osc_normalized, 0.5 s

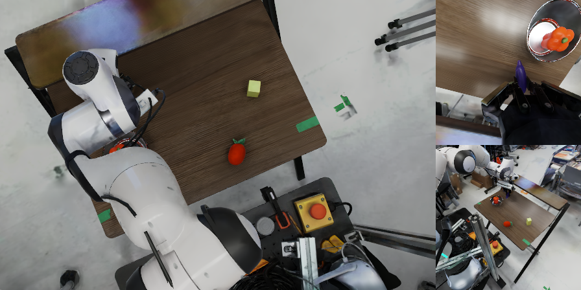R 706 161 57, 0 0 -100, -37 93 0, 26. Camera 370 19 1317, 12 -5 -99, -37 -93 0

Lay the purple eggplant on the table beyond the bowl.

[0.019, 0.063, -0.121, -0.008, -0.005, -0.022, 1.00]
